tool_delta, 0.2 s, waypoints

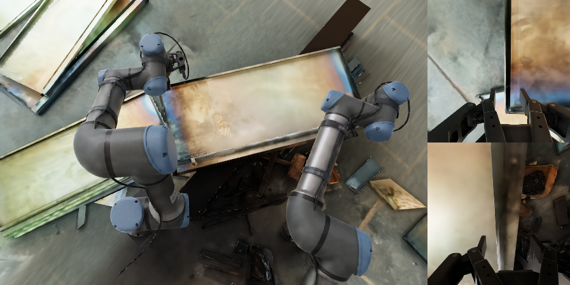R 466 1200 384, -34 94 -8, 24 1 -97, 71. L -191 1243 595, 4 100 2, 24 1 -97, 40. Camera 1511, 0 97 26, 100 0 0

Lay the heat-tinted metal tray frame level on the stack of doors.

R502500505500500500499 L500501506500500500500
